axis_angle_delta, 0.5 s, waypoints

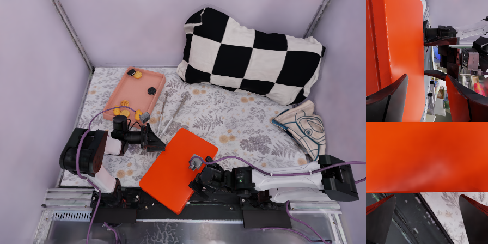R 68 -54 66, 37 56 -74, 84 -54 1, 89. L 203 114 116, 7 -99 -13, -10 -13 99, 49. Camera -180 6 971, 50 2 -86, 1 -100 -2

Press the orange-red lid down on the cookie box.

right position: 0.0 0.0 0.0; rotation: -0.96 -0.23 -0.15 0.1; gripper: 8.9
left position: 0.1 -0.4 -1.9; rotation: 0.39 0.07 0.92 2.5; gripper: 5.0
